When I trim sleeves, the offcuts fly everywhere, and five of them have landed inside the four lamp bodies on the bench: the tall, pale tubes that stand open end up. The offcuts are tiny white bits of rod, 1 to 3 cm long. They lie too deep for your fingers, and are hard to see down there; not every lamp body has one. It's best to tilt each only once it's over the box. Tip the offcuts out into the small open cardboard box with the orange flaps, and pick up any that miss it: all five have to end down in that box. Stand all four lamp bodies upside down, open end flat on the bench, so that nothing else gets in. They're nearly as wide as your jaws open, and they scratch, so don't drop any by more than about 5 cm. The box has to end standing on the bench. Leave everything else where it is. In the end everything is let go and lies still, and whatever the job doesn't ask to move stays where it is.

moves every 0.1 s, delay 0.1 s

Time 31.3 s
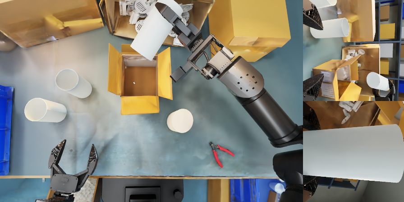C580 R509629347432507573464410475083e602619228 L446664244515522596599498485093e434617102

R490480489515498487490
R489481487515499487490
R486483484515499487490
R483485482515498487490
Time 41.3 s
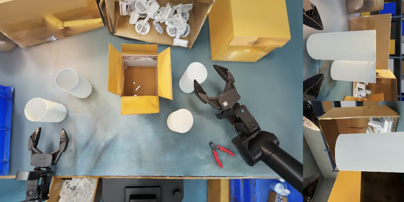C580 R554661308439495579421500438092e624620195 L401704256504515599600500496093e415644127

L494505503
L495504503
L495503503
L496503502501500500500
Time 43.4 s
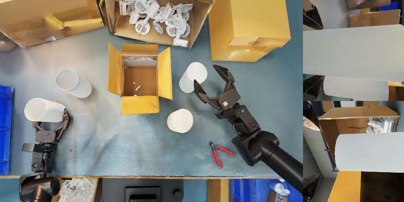C580 R554661308439495579421500438092e624620195 L399710279504514599600500496090e415655146

L501501500500500501486
L501501500500500500486
L500501500500500500486
L500500500500500500493
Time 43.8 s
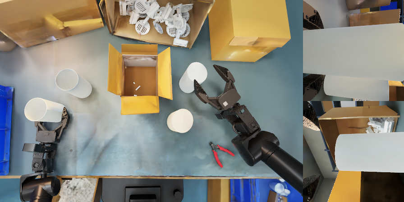C580 R554661308439495579421500438092e624620195 L400710279504514599600500496081e415655146

L500500500500500500493
L501485499500500500493
L503470499
L510451497501498501490
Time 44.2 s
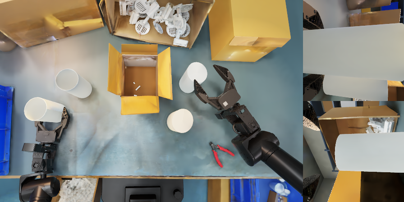C580 R554661308439495579421500438092e624620195 L400708278503515599600499497081e415654144

L517443495501496501490
L526441494502497500490
L529442495502497500490
L532445497501496500490
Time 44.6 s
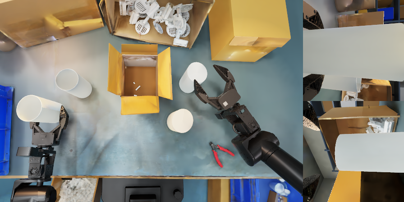C580 R554661308439495579421500438092e624620195 L407688277497514599600500503080e412647133

L535445499502496500490
L538447504502497500490
L541451507
L539457512
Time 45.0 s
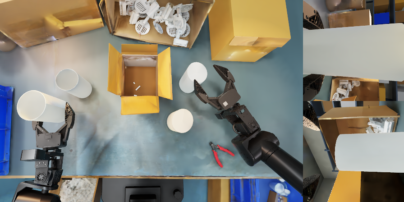C580 R554661308439495579421500438092e624620195 L420669277491515598600500509080e413644129

L535462514503500500490
L520477510
L509488504
L500497500
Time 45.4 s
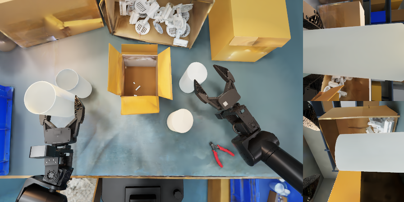C580 R554661308439495579421500438092e624620195 L431658281491513599600500509080e414648134

L499498500
L500498500
L500498500
L500498500
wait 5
L507498510500504500490
L514495521500507500490
L518493528500509500490
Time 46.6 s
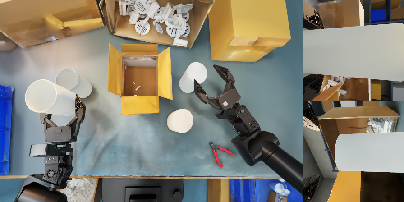C580 R554661308439495579421500438092e624620195 L432657284494513599600500506080e413649136

L520492530501510500490
L520492531501510500490
L519493531500510500490
L519492530500510500490
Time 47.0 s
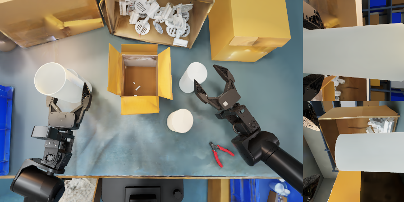C580 R554661308439495579421500438092e624620195 L441655297509513599600499491080e409654151

L519492531501510501490
L520493531501510501490
L520494530500509500490
L520493530500509500490
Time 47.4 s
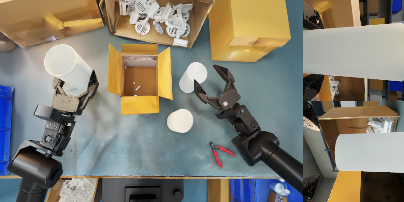C580 R554661308439495579421500438092e624620195 L449652308523512597597500477080e407655165

L520492531501510500490
L519493531501510500490
L518493531500510500490
L519493530500510500490
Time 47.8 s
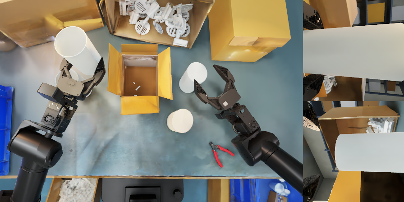C580 R554661308439495579421500438092e624620195 L457649320536511592593500463080e407655180

L519493531500509500490
L520494531500509500490
L520493531500509500490
L519493531501510500490
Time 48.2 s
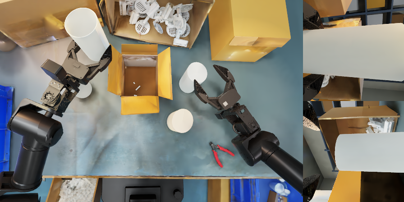C580 R554661308439495579421500438092e624620195 L465647332548512587587500451080e409652195

L519492531501510499490
L519493531500509499490
L520493530500509500490
L519493528500508500490
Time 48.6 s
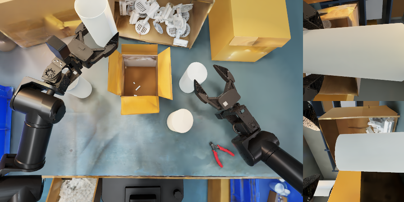C580 R554661308439495579421500438092e624620195 L472645342559511580581500441080e412649207

L517494526500508500490
L510495516515507517490
L502497507531506535490
L501503499536507541490
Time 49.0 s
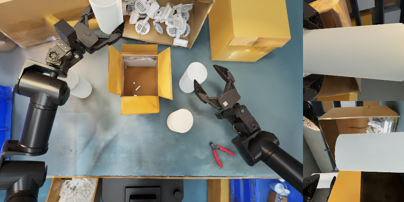C580 R554661308439495579421500438092e624620195 L477642351565509576569534436080e414642218

L500506498535506542490
L499505500535505541490
L499502501536506541490
L497502502535506541490
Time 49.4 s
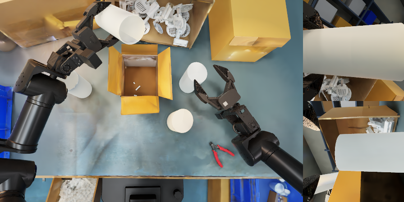C580 R554661308439495579421500438092e624620195 L478643350566509575531587462080e409637219

L496501502535505541490
L498489501527503530490
L502478499518502517490
L504470499515502513490
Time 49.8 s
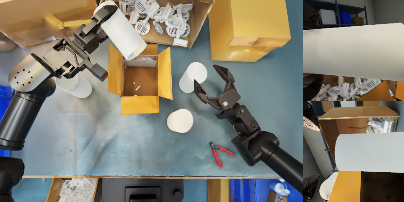C580 R554661308439495579421500438092e624620195 L478642350566510575482598502080e405631222

L503472498515501513490
L504473496515501513490
L506476494515501513490
L507476493515501513490
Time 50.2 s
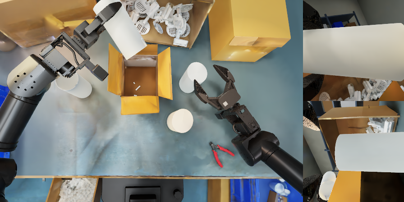C580 R554661308439495579421500438092e624620195 L481632348566508575463590523080e402628222

L507477492515501513490
L510479489515501513490
L512480487515501513490
L514483485515501513490
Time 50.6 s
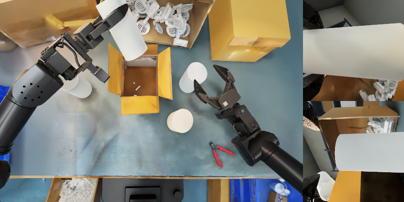C580 R554661308439495579421500438092e624620195 L485625344566505575447574542080e399626221

L514484485515500513490
L515487483515500513490
L516489482515500513490
L508494490509500507490
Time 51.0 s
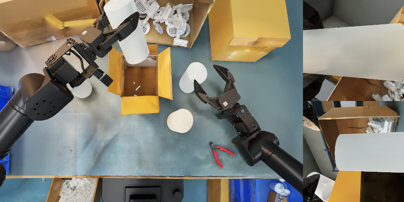C580 R554661308439495579421500438092e624620195 L492620337566502575435551556080e397625219

L507496491507500506490
L507496491509499508490
L510496489509500507490
L505497494505500503490
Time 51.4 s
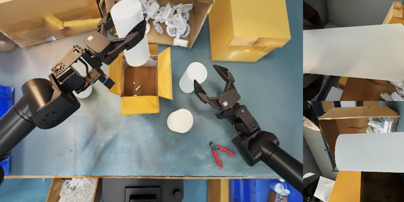C580 R554661308439495579421500438092e624620195 L496618333566501575430536562080e396625219

L502498496504499503490
L502498496505499504490
L504498495505500504490
L503499496504499503490
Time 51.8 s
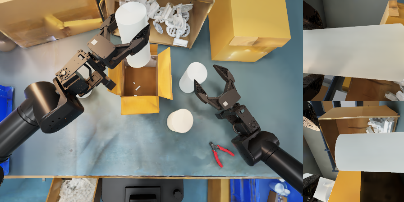C580 R554661308439495579421500438092e624620195 L499618330567500575428526564080e396625218

L502498496504499503490
L503498495505500503490
L502498497504499503490
hold
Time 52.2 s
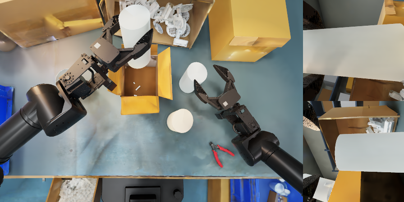C580 R554661308439495579421500438092e624620195 L500618328566499575427519565080e396625218

L499498500
L498498502
L497498502
L497498502
L497498502
L498498502
L498498501
L499498501
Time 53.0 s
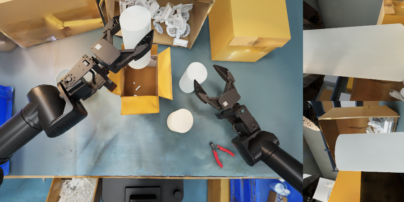C580 R554661308439495579421500438092e624620195 L500618328566499575426518565080e396625218

hold
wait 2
L495500489
L490500478501499500490
L487503470501498501490
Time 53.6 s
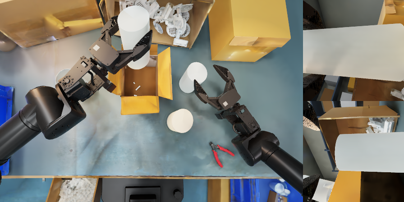C580 R554661308439495579421500438092e624620195 L498617326565498576426518565080e394625216

L488504467500498501490
L487503466500498501490
L486503466501498501490
L486505466501497502490
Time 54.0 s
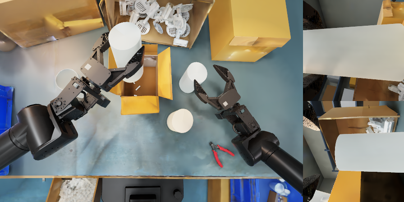C580 R554661308439495579421500438092e624620195 L493617313562497578423516562080e386623207

L486506466501497502490
L487505466
L486507466500498501490
L484508467500497502490
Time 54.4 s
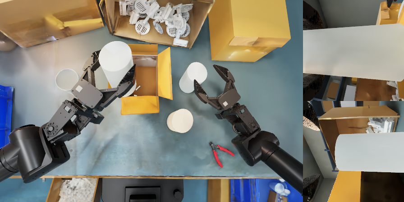C580 R554661308439495579421500438092e624620195 L487618300559497581420514559080e379618197

L485510467500498502490
L483512469500498502490
L483515470500498502490
L482519472500498502490
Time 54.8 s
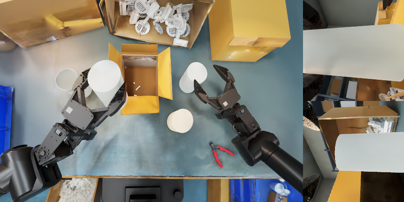C580 R554661308439495579421500438092e624620195 L479621287555496583418511556080e373610186

L480522474500498502490
L480527477
L480529480499498502490
L481533483499497502490
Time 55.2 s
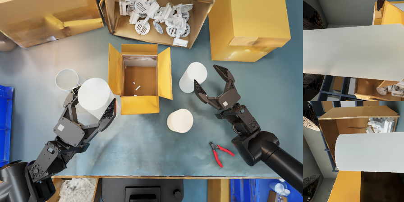C580 R554661308439495579421500438092e624620195 L472627279554495584416508554080e370604181

L483534484499498502490
L486536485499498502490
L487537487499497502490
L491538487499497501490
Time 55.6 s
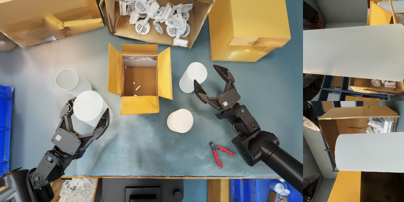C580 R554661308439495579421500438092e624620195 L466638273551495586414506551080e370605178

L494538488500498501490
L496539489500498502490
L496539490500498502490
L498538491500498501490
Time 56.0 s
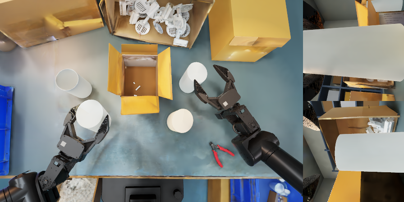C580 R554661308439495579421500438092e624620195 L463653269548495588412502548080e373614177

L499539491500497501490
L500539491500498502490
L500537492
L500524495499499501490
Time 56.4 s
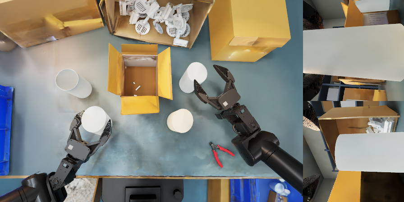C580 R554661308439495579421500438092e624620195 L462666267546495589411500546080e376623175

L501520496
L502520497
L501521497
L502516497500500500490
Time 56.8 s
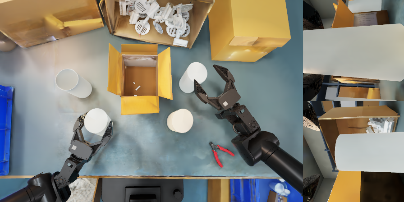C580 R554661308439495579421500438092e624620195 L462675266545496589411500545081e379629174

L502510497
L502509498
L501509498
L501510498
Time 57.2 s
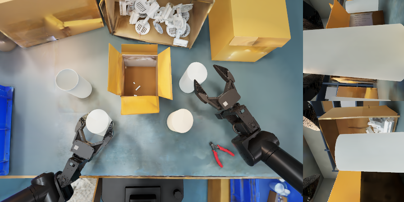C580 R554661308439495579421500438092e624620195 L462678266544495589410499544081e381632173

L502509498
L502509498
L502508498
L502506498
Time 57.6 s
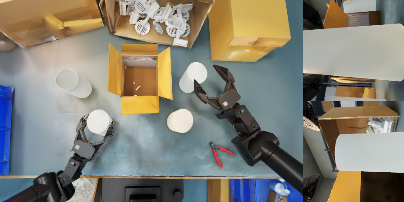C580 R554661308439495579421500438092e624620195 L462681266544495590410499544081e382634173

L502503498
L502501497
L502501497
L502501498
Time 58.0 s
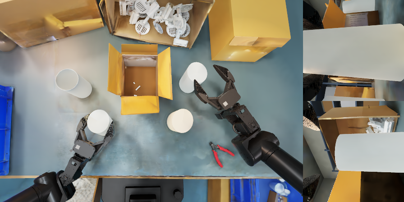C580 R554661308439495579421500438092e624620195 L462682266544495590410499544081e383634173

L502500499
L501500499
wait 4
L500500500500500500514
L500500500500500500513
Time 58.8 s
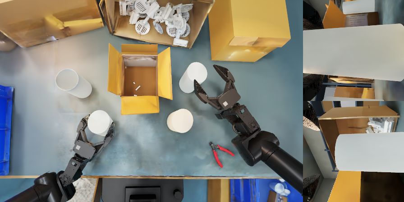C580 R554661308439495579421500438092e624620195 L462682265545496589411500545081e383634173

L500500500500500500511
L500501500500500500505
hold
hold
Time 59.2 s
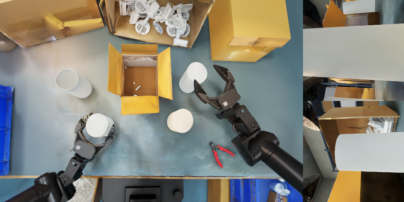C580 R554661308439495579421500438092e624620195 L462682265545495589411500545093e383634173

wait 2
L500488500
L500475500
L496460501500500499500
L493453502498500498500
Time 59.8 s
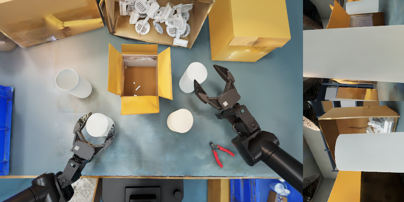C580 R554661308439495579421500438092e624620195 L463675265545495589411500545093e380630173

L483466506496501494500
L474482509494503491500
L469498510493503491500
L468503511493502492500
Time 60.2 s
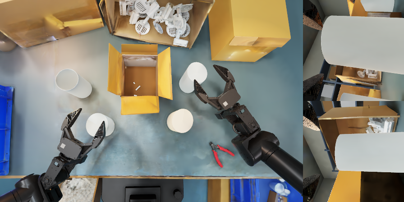C580 R554661308439495579421500438092e624620195 L455663268547496588413513547093e374619174

L469507511492502492500
L469508510493502492500
L470510510493502493500
L470512511493502493500
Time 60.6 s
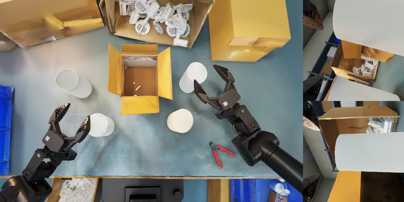C580 R554661308439495579421500438092e624620195 L443666272550499587417529548093e372614174

L472513511493502493500
L474514512493501493500
L484508508486500479500
L494501504487499480500
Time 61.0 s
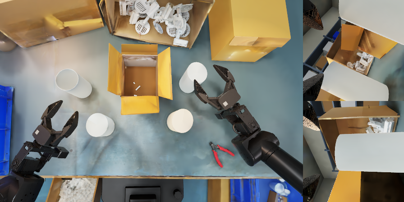C580 R554661308439495579421500438092e624620195 L432671276551502586424547545093e372611175

L504496499483500472500
L501500499476500461500
L503496499484500472500
L502494501483500471500
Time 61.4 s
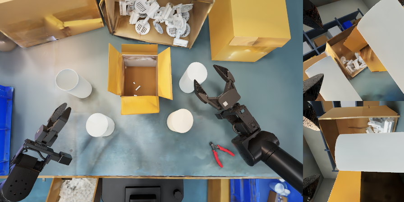C580 R554661308439495579421500438092e624620195 L432672277551502586453584526093e370606176

L501499500475499459500
L500494502473499454500
L499495503473499454500
L497496503473499454500
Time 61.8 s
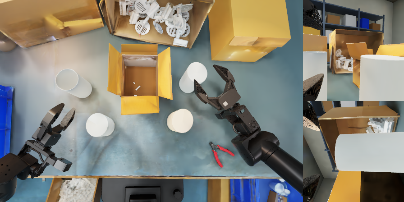C580 R554661308439495579421500438092e624620195 L433672276551502586510599491093e370603177

L497498503472499454500
L498499502472499453500
L490509506480499469500
L482520509489499485500
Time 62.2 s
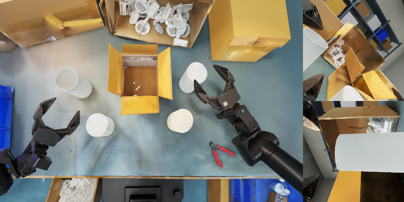C580 R554661308439495579421500438092e624620195 L432671277552502585566562458093e371608176

L481526512491498490500
L485528512490498489500
L489529511490498488500
L490530511491498488500
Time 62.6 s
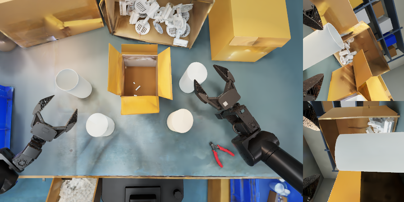C580 R554661308439495579421500438092e624620195 L426682281551506586576543451093e375619176

L493531510490498488500
L493531509490498488500
L496517506495499493500
L497515505496498494500
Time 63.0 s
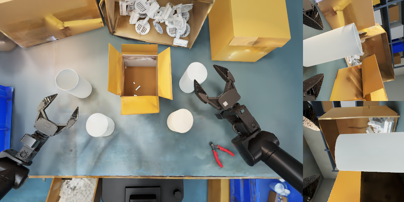C580 R554661308439495579421500438092e624620195 L423695284550510586583522449093e381631176

L496516506494499493500
L497519506494499493500
L497510505497499496500
L498508504497499497500
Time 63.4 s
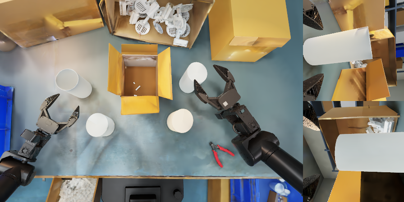C580 R554661308439495579421500438092e624620195 L421701286550512586585512449093e383635176

L497508504497499496500
L498508504497499496500
L499507503498499497500
L498505504499500497500
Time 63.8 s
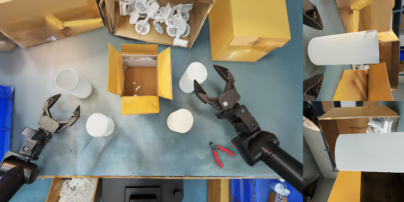C580 R554661308439495579421500438092e624620195 L420704287550513586586505449093e385637177

L498506503498500497500
L497505504498499497500
L498504503
L500502503
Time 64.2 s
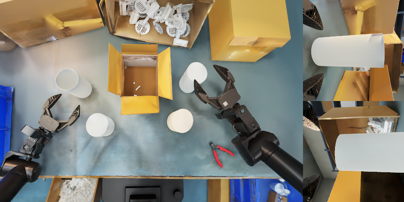C580 R554661308439495579421500438092e624620195 L420707287550514586586501450093e387639177

L500499502
L499498502
L499498501
L499498501
L500498501
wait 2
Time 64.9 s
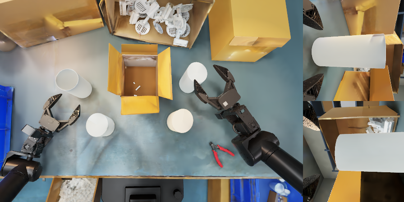C580 R554661308439495579421500438092e624620195 L420707288550514586586500450093e388640178

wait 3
L506502511
L513504521
L519504527
L519504528
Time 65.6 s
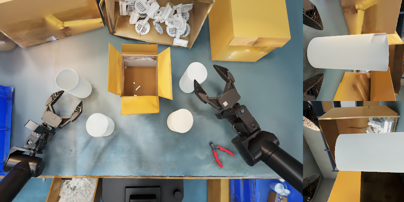C580 R554661308439495579421500438092e624620195 L423708293550514586587500450093e390642180

L519504529
L519504529
L515503522
L509502514
